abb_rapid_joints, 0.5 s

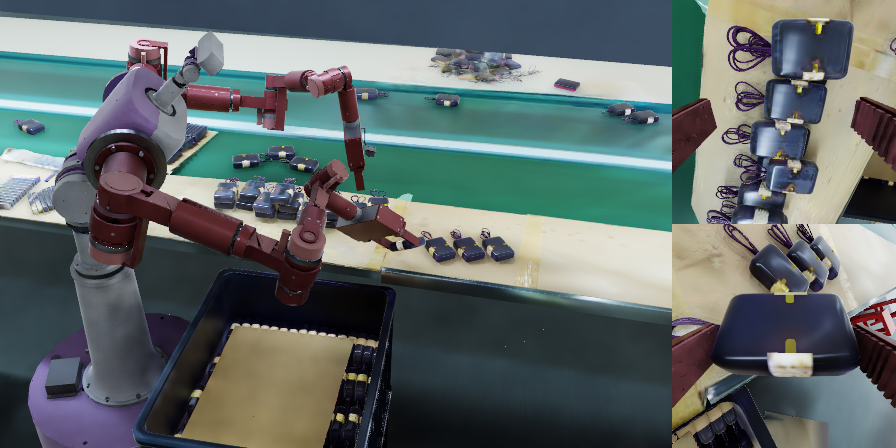R joints 29 67 8 -98 28 75 26, 640 -136 79, 76 8 -64, 53 -65 55, 87. L joints -37 90 -25 -73 -66 106 -59, 568 94 146, 15 -3 -99, -12 -99 2, 92. Camera 266 -1612 1173, 11 82 -56, 99 -14 0
T_ROB_R: MoveAbsJ [28.8,66.9,8.4,-97.9,27.9,75.5,26.4], vmax, fine, tool0;
T_ROB_R: g_MoveTo 86.6;
T_ROB_L: MoveAbsJ [-36.9,90.4,-25.5,-73.1,-65.8,106.1,-58.7], vmax, fine, tool0;
T_ROB_L: g_MoveTo 92.0;

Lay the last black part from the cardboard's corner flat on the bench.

T_ROB_R: MoveAbsJ [16.3,67.9,17.3,-94.2,17.4,64.8,58.6], vmax, fine, tool0;
T_ROB_R: g_MoveTo 45.7;
T_ROB_L: MoveAbsJ [-38.2,96.7,-22.0,-62.6,-64.3,100.7,-54.8], vmax, fine, tool0;
